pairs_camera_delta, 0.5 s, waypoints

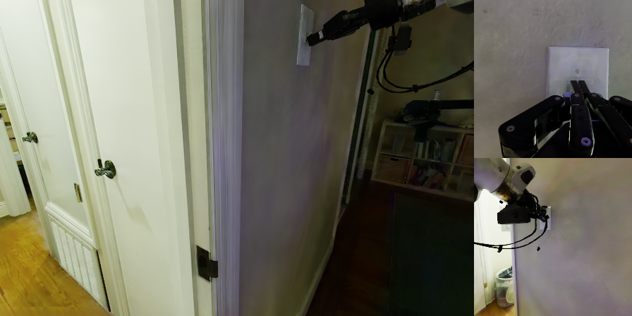R 184 -282 556, -79 17 59, -54 29 -79, 0. Camera 236, 1 -95 -32

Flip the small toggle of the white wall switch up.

position x=+14 y=-6 z=-14 rotation rx=-1.5 ry=+0.4 rz=+0.3 grip=-1
